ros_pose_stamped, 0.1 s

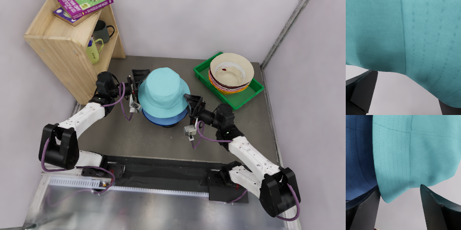R 275 -77 263, 40 91 -8, 1 8 100, 61. L 366 102 292, 34 -94 -7, 11 11 -99, 86. Camera -164 -47 958, 47 3 -88, 7 -100 0
right_pose: {position: {x: 0.2754, y: -0.0772, z: 0.2634}, orientation: {x: 0.141, y: 0.722, z: 0.662, w: 0.147}}
right_gripper: {position: 0.0613}
left_pose: {position: {x: 0.3660, y: 0.1017, z: 0.2918}, orientation: {x: -0.074, y: 0.728, z: -0.662, w: 0.165}}
left_gripper: {position: 0.0859}

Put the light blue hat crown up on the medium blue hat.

right_pose: {position: {x: 0.2704, y: -0.0783, z: 0.2710}, orientation: {x: 0.124, y: 0.693, z: 0.693, w: 0.154}}
right_gripper: {position: 0.0604}
left_pose: {position: {x: 0.3650, y: 0.1002, z: 0.2839}, orientation: {x: -0.072, y: 0.735, z: -0.653, w: 0.167}}
left_gripper: {position: 0.0860}
